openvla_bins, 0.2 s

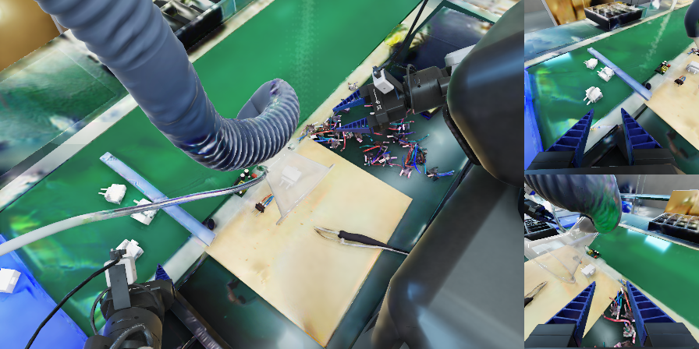R 182 -134 918, -93 25 29, -7 -86 51, 58. L -231 188 756, -18 -42 89, 98 -19 11, 53. Camera 844, 0 -52 -86

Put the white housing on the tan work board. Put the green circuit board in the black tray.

122 134 134 129 122 109 142 133 115 147 130 137 137 128
